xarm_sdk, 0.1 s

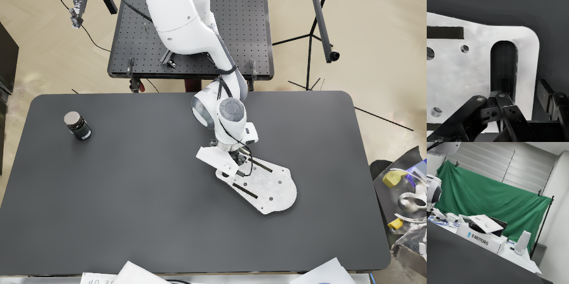R 544 114 23, 1 -1 -100, -51 -86 1, 38. Camera 1020 72 1102, -46 0 -89, 0 100 0
arm.set_servo_cartesian([544.2, 113.9, 23.0, 179.5, -0.8, -30.5])
arm.set_gripper_position(369)

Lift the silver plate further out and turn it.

arm.set_servo_cartesian([547.7, 118.1, 19.4, 179.9, -0.6, -30.7])
arm.set_gripper_position(365)
